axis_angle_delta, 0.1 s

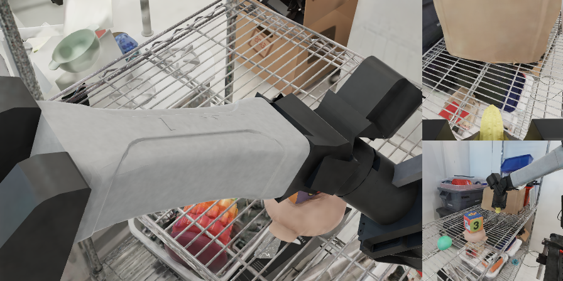R 583 -203 126, 41 -74 -54, -89 -44 -8, 28. Camera 235 -228 605, 47 47 -75, 71 -71 0

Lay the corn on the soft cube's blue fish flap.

position: 1.8 5.0 4.9; rotation: -0.11 -0.16 0.98 10.2; gripper: 2.3
